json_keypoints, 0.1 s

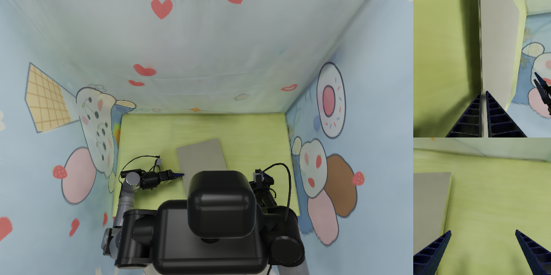R 247 -225 108, 80 12 -58, 16 -99 2, 103. L 268 140 26, 28 -82 -50, 11 -49 86, 9. Camera 36 5 1230, 35 0 -94, -2 -100 -1
{"right": {"points": [150.9, -239.8, 178.0, 237.4, -164.4, 107.0, 257.4, -286.2, 109.3]}, "left": {"points": [234.4, 237.8, 86.6, 269.3, 132.5, 38.5, 266.1, 146.8, 13.6]}}

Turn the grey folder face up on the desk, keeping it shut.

{"left": {"points": [234.2, 236.1, 99.3, 268.6, 133.4, 46.6, 266.3, 143.5, 29.4]}}
